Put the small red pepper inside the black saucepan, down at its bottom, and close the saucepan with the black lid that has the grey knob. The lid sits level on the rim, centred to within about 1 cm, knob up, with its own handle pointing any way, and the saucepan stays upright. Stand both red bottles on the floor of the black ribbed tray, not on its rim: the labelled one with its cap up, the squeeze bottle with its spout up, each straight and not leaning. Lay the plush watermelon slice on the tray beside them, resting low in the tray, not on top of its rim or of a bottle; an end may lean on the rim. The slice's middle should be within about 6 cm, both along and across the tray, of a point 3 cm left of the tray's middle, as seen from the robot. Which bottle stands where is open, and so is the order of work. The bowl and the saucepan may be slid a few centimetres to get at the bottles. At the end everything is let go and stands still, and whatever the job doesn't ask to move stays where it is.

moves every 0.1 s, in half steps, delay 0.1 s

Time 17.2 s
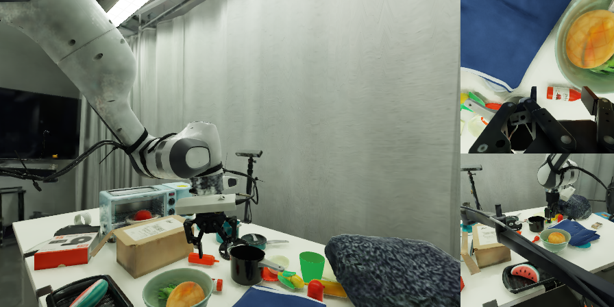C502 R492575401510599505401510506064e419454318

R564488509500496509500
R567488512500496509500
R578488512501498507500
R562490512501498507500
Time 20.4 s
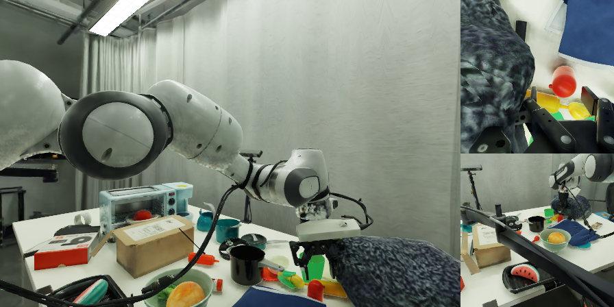C502 R562590403514599504401514510064e456499333

R492490514508494508500
R492488514508494508500
R491488511508496508500
R489490510508496508500
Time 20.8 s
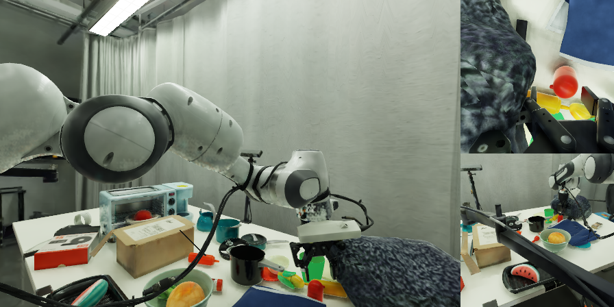C502 R562591404514599505401514509064e457500334

R490492507506496507500
R489494504502496505500
R492494503
R493496501
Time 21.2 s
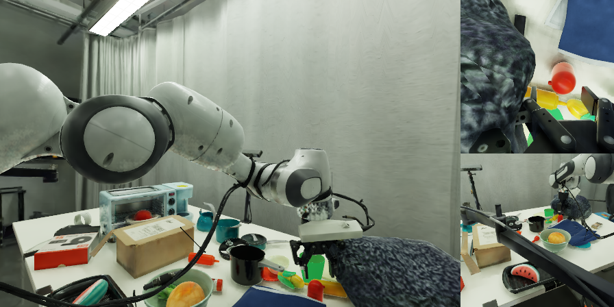C502 R562590405512599507401511508064e457500333

R496498500
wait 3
R481500503502508501500
R464500508502514501500
R456500511504530502500
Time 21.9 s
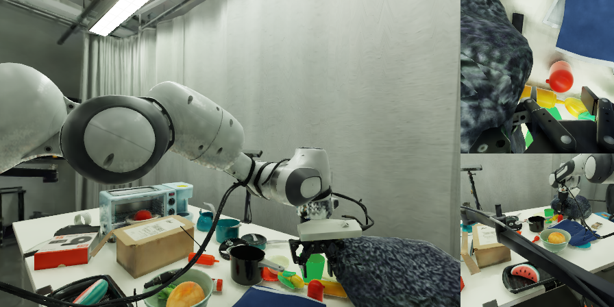C502 R561590405511599508401510508064e457500333

R456496511506546501500
R466492509507556499500
R476492500507562499500
R488494493507564499500
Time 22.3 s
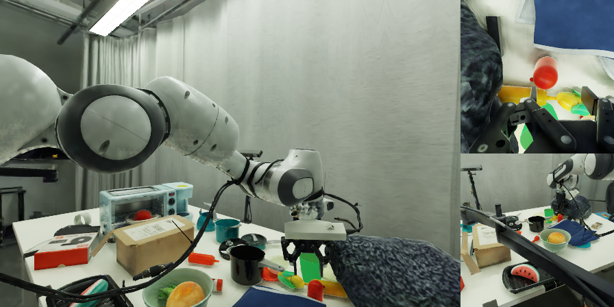C502 R555590408509599509404506526064e455497334

R496496489507564499500
R503498488507564499500
R507498490505566498500
R509498491505566498500
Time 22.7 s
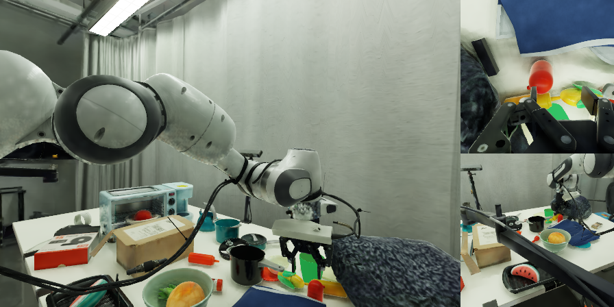C502 R554590408509599510415502553064e453495335

R510498491505566498500
R514500493507564499500
R517504492507564499500
R518506493507564499500
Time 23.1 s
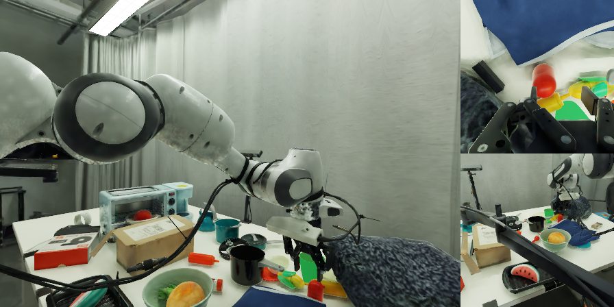C502 R555590406509599510434498575064e453495335

R521510492506566496500
R522512494506566496500
R521514498506564496500
R520520500506564496500
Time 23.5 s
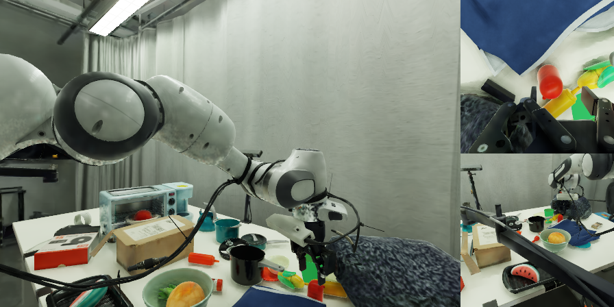C502 R557591405510599511459494591064e453495336

R520524500506564496500
R517534501504548495500
R514542504502532495500
R514544504501518494500
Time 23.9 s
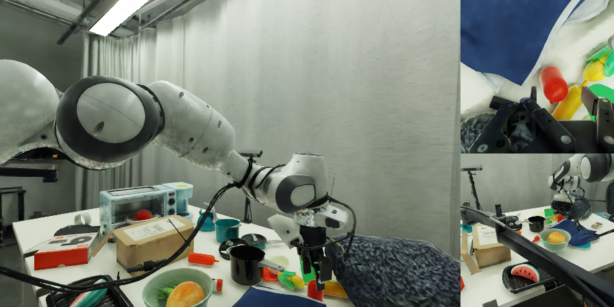C502 R558594404510599511483491598064e452497337

R514542504499512493500
R515532505500510491500
R515522506500508491500
R514512508500508491460
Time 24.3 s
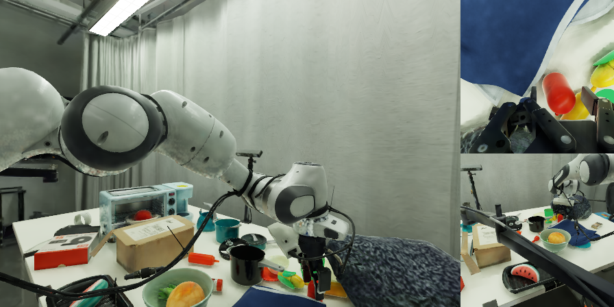C502 R558599404510599510487491599064e453499338

R514504508500508491460
R514500508500508491460
R515500506500508491460
R515500506499508493460
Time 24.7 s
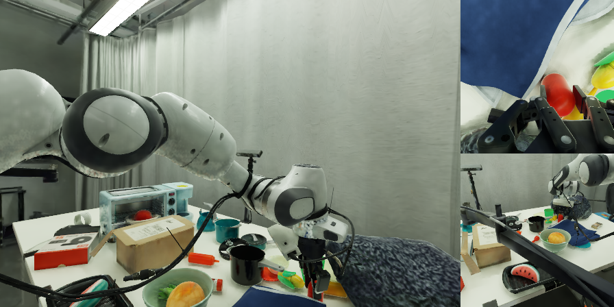C502 R558600404511599510487491599040e453500338

R511502505499506493460
R504482506500504496460
R499460508499502497460
R491424509
